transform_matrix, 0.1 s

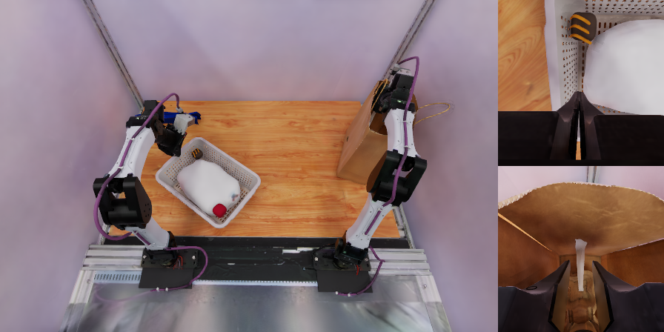R 536 -483 228, 79 -28 -55, -34 -94 0, 30. L 354 293 161, 37 -28 -89, -59 -81 1, 0. Camera -172 12 954, 51 1 -86, 1 -100 -1
right matrix: 0.515 -0.337 0.788 0.536 -0.184 -0.942 -0.282 -0.483 0.837 0.000 -0.547 0.228; gripper: 0.030
left matrix: 0.718 -0.590 0.370 0.354 -0.519 -0.807 -0.281 0.293 0.464 0.009 -0.886 0.161; gripper: 0.000

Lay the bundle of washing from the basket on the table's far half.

right matrix: 0.515 -0.335 0.789 0.518 -0.184 -0.942 -0.280 -0.479 0.837 -0.001 -0.547 0.290
left matrix: 0.717 -0.591 0.370 0.354 -0.520 -0.806 -0.281 0.293 0.464 0.009 -0.886 0.161
